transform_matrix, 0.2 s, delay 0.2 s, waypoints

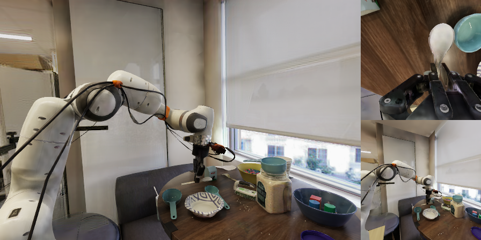R 585 135 61, -15 3 -99, -31 -95 2, 14. Camera 172 -563 407, 43 90 -8, 90 -43 -2
matrix: 0.940 -0.307 -0.150 0.585 -0.306 -0.952 0.028 0.135 -0.151 0.020 -0.988 0.061; gripper: 0.014

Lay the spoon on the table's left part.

matrix: 0.971 -0.195 -0.136 0.588 -0.193 -0.981 0.027 0.132 -0.139 0.000 -0.990 0.043; gripper: 0.001
